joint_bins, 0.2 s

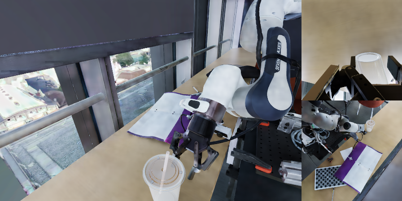R joints -37 58 45 -136 -46 190 -43, 460 307 43, 13 68 -72, -98 19 0, 52. Camera 325 586 414, 58 -70 -42, -80 -60 -9

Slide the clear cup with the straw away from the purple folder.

143 130 120 134 132 136 130 156
